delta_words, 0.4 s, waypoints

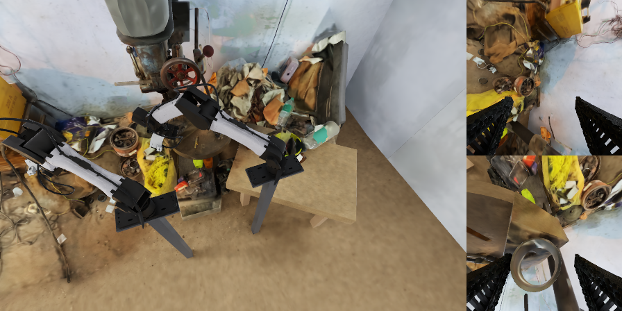R -333 878 706, -6 85 53, -96 -19 20, 92. L -796 854 559, -53 53 67, -20 -84 51, 93. Camera 1240, 0 84 54, 100 0 0

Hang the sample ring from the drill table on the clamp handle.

R right 2 down 2 near 2 tipaway 0 open 1 L left 1 up 3 away 2 tipaway 0 open 1
